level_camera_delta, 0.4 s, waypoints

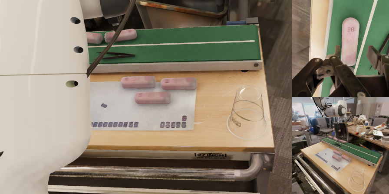R -181 595 877, 0 100 0, 2 0 -100, 48. Camera 697, -12 72 68, 99 16 0

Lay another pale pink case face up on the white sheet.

R499523501500502500499
